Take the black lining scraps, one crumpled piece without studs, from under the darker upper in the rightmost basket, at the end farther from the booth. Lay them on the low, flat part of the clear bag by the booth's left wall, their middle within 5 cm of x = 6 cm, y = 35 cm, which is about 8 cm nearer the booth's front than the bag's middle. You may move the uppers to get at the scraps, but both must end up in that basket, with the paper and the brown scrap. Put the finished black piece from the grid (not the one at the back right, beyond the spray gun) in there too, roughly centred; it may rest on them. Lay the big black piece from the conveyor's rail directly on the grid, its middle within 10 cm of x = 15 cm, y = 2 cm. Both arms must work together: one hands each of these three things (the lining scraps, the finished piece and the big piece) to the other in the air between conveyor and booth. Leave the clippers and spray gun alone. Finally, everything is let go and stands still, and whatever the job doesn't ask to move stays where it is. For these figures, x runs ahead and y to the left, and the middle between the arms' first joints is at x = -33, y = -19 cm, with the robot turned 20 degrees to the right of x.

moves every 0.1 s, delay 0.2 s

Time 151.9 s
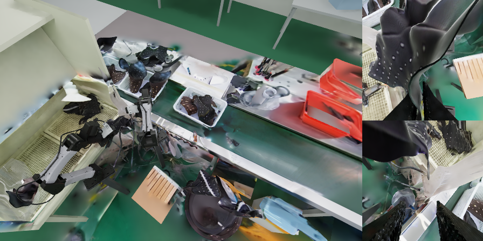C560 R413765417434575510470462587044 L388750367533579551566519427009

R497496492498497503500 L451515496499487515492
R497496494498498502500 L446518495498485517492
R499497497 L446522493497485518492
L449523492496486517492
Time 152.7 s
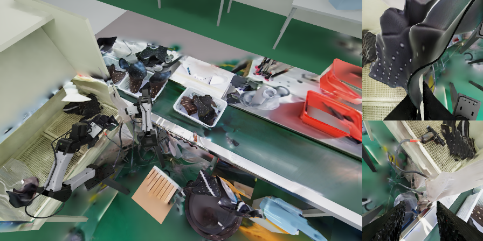C560 R413764414432573505466463587044 L361752369501579561579537450009

L453524491495486516492
L455522494495486515492
L454521496496486514492
L453520498497487514492
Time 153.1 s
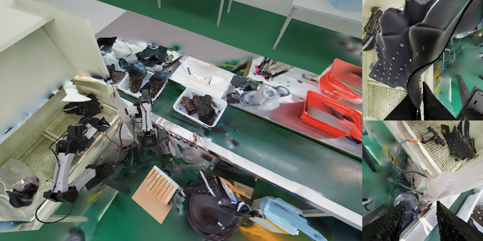C560 R413764414432573505466463587044 L347758367483581556581544460009

L453521498497486514492
L453522497497487514492
L454521497497488514492
L452522497497487514492
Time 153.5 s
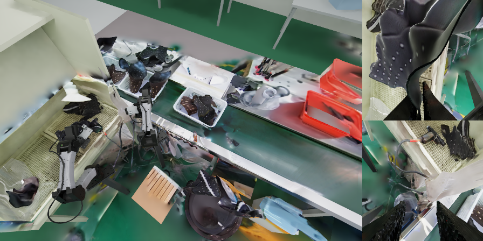C560 R413764414432573505466463587044 L334764366468580550581550471009

L464516498497491511492
L464516497497490511492
L461518496496489511492
L454524493495486511492
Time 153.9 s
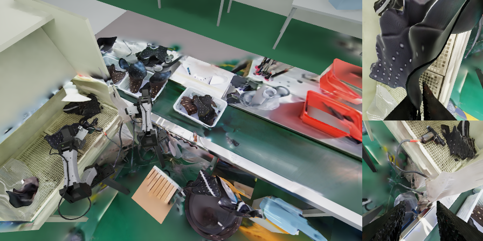C560 R413764414432573505466463587044 L323768366456577546579558480009

L464520493494489509492
L464518494495489510492
L462518495495488511492
L458521493494486511492
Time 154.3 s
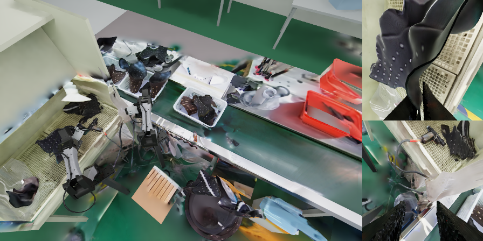C560 R413764414432573505466463587044 L312773365447576538577562486009

L466519492494488509492
L475519494496491508492
L482519495497493508492
L485523495496493506492
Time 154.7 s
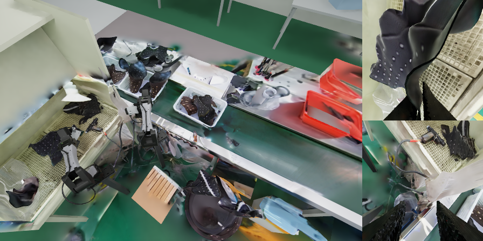C560 R413764414432573505466463587044 L303778365439573530575566491009

L488522494496493505492
L489518493497494505492
L490515493497494504492
L491515492497494504492
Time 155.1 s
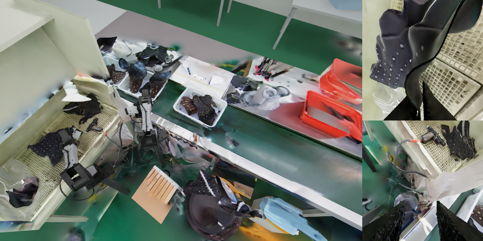C560 R413764414432573505466463587044 L300783366437572528573568492009

L492516492496494503492
L493517490496494503492
L493516490496494503492
L494514489496494503492
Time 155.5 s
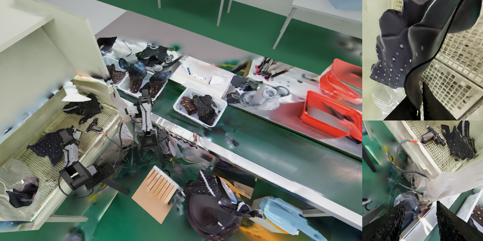C560 R413764414432573505466463587044 L299786367435571528572569493008

L495511489496495503492
L496509489496495502492
L497509488496495502492
L497510488496495502492
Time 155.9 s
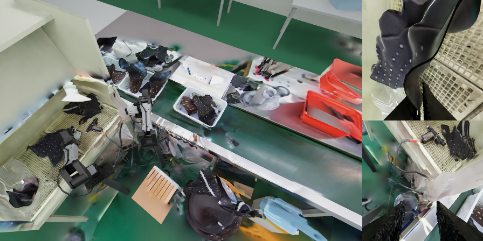C560 R413764414432573505466463587044 L298787367434570527571570494008

L497510488496495502492
L498508489496496501492
L498504493497497501492
L499501496
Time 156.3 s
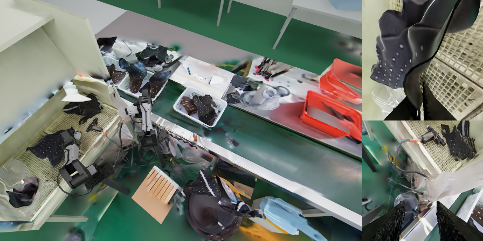C560 R413764414432573505466463587044 L297789366433570525571570493008

L500501498
hold
L501502500
L501502501
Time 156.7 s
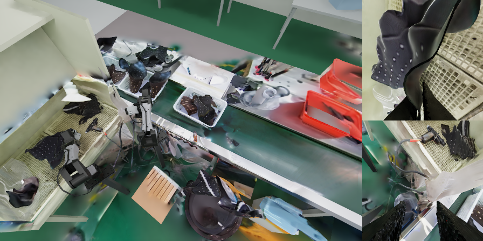C560 R413764414432573505466463587044 L297789364431569522570571494008

hold
hold
hold
hold
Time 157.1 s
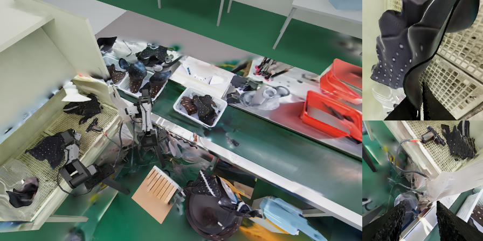C560 R413764414432573505466463587044 L297789364432570521570571493008

L501508502499502499492
L502516503497504499492
L503525503495506499492
L503529505494508500492
L501525506495507501492
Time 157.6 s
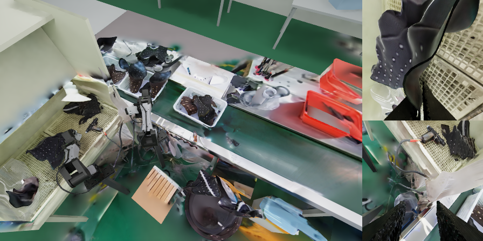C560 R413764414432573505466463587044 L297794364433571520571570491008

L500520507498507502492
L500514507499506502492
L502513505499505501492
L503512504498505499538
